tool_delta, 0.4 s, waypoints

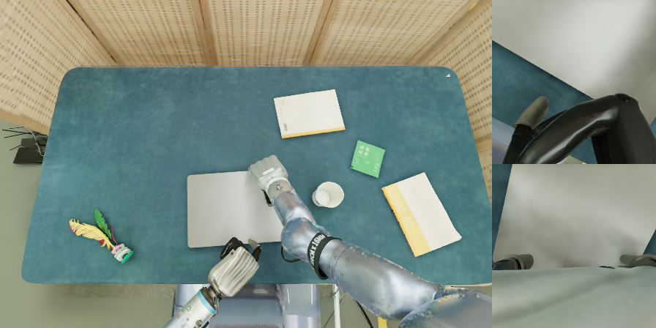R 45 680 98, -12 91 -40, -40 32 86, 94, tips -15 74 132, -26 160 142, -33 74 91, -46 78 77, -59 77 63. L -25 663 -68, 6 98 21, 79 -17 59, 60, tips 7 95 118, 20 145 134, 34 86 85, 42 90 62, 55 91 47. Camera 721, -1 97 25, 100 1 0

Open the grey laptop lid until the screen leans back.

R503489516504501500502t500501500i500500500 L467504515480512524496t500499501
